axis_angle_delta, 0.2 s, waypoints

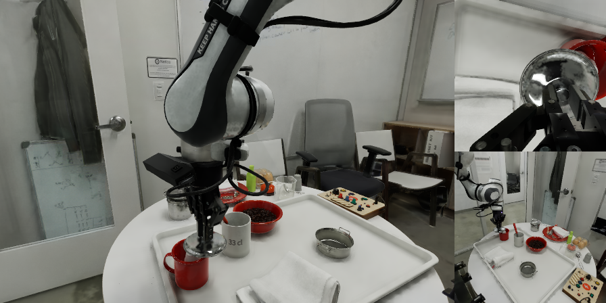R 543 312 154, -2 3 -100, 98 19 -1, 16. Camera 127 475 446, 86 -45 -25, -47 -88 -1

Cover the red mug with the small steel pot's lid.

position: 3.4 1.4 -1.5; rotation: -0.83 -0.42 -0.37 2.6; gripper: 0.0
